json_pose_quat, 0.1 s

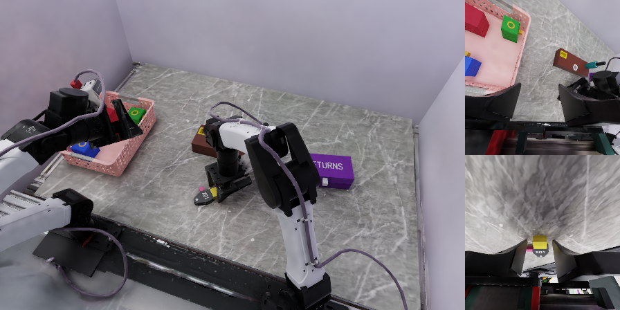R 235 1 16, 0 0 -100, -70 -71 0, 58. L 228 260 185, 83 -5 -56, 22 -88 41, 88. Camera -211 -204 799, 59 21 -78, 33 -95 -1
{"right": {"position": [0.235, 0.001, 0.016], "rotation": [0.001, -0.925, 0.381, 0.002], "gripper": 0.058}, "left": {"position": [0.228, 0.260, 0.185], "rotation": [0.135, 0.859, 0.201, 0.451], "gripper": 0.088}}

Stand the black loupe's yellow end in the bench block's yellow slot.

{}
